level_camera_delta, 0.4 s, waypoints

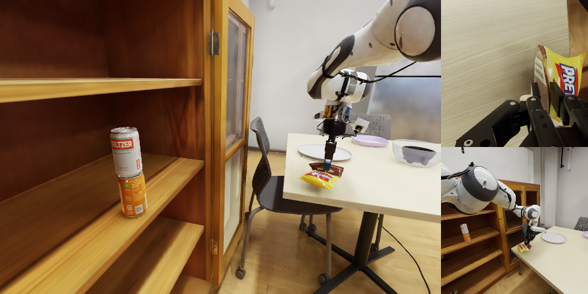R 391 308 727, -17 94 -28, -46 -33 -82, 17. Camera 385, 0 30 95, 100 0 0

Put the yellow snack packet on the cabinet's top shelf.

R498467497500500499499
